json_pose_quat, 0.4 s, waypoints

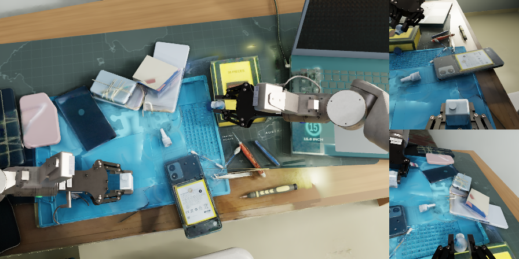R 469 -176 82, 41 81 -42, 91 -34 24, 21. L 368 53 29, -17 -92 -36, -98 18 0, 33. Camera 136 -36 969, 31 -8 -95, -25 -97 0
{"right": {"position": [0.469, -0.176, 0.082], "rotation": [0.216, -0.652, -0.534, -0.493], "gripper": 0.021}, "left": {"position": [0.368, 0.053, 0.029], "rotation": [0.433, 0.529, -0.634, 0.362], "gripper": 0.033}}

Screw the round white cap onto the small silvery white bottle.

{"right": {"position": [0.460, -0.152, 0.086], "rotation": [0.097, -0.538, -0.686, -0.480], "gripper": 0.009}, "left": {"rotation": [0.433, 0.528, -0.634, 0.362], "gripper": 0.024}}
